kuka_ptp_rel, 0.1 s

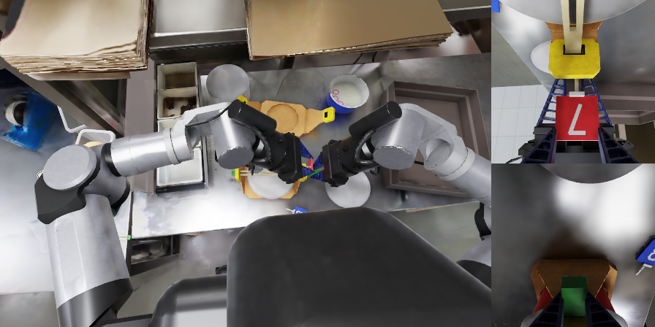R joints -38 -74 29 -124 -87 78 58, 300 -188 137, 3 26 -96, -99 11 0, 20. L joints -82 41 -67 -104 97 46 -69, 306 -159 212, -8 -69 -72, 99 -10 -2, 37. Camera 136 33 819, 30 -3 -95, -11 -99 0

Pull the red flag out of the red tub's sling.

R: PTP_REL {A1 0.64, A2 -0.64, A3 -0.40, A4 0.04, A5 -0.40, A6 -0.32, A7 -0.70}
R: GRIP(0.0)
L: PTP_REL {A1 0.05, A2 0.14, A3 0.05, A4 -0.03, A5 0.10, A6 0.05, A7 0.12}
L: GRIP(23.7)
